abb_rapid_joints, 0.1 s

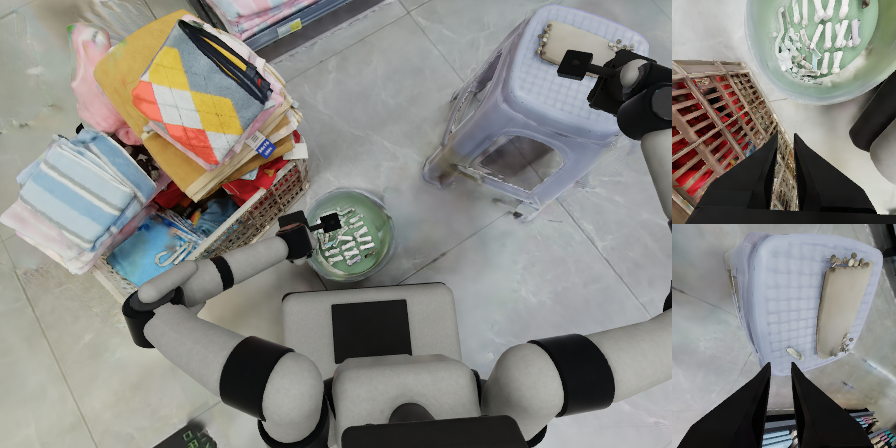R joints -59 73 -38 -99 -9 41 -75, 505 -451 564, 31 -18 -93, 82 -45 36, 23. L joints -51 52 -85 -114 23 58 -8, 349 169 234, 23 3 -97, -95 -23 -23, 18. Camera 137 86 1249, 22 -2 -98, -8 -100 0
T_ROB_R: MoveAbsJ [-59.3,73.2,-38.0,-99.1,-8.5,40.8,-75.3], vmax, fine, tool0;
T_ROB_R: g_MoveTo 22.7;
T_ROB_L: MoveAbsJ [-50.9,52.2,-84.6,-114.2,23.2,58.2,-7.6], vmax, fine, tool0;
T_ROB_L: g_MoveTo 17.6;

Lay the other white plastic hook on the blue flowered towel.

T_ROB_R: MoveAbsJ [-60.5,73.6,-39.1,-101.5,-8.2,43.8,-76.4], vmax, fine, tool0;
T_ROB_R: g_MoveTo 23.7;
T_ROB_L: MoveAbsJ [-49.6,49.6,-84.2,-111.8,22.0,58.5,-6.9], vmax, fine, tool0;
T_ROB_L: g_MoveTo 17.3;
